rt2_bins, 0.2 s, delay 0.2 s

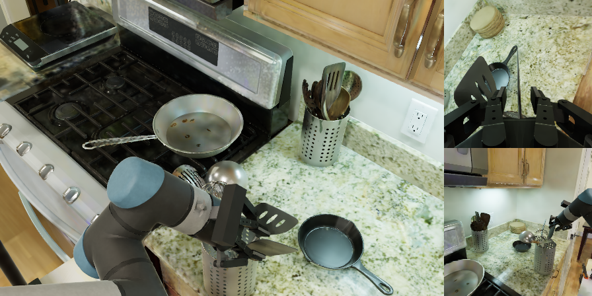R 436 -57 254, 56 -42 -72, -81 -45 -37, 34. Camera 60 -330 943, 51 50 -70, 69 -72 0

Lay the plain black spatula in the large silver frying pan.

0 128 128 128 128 129 128 255
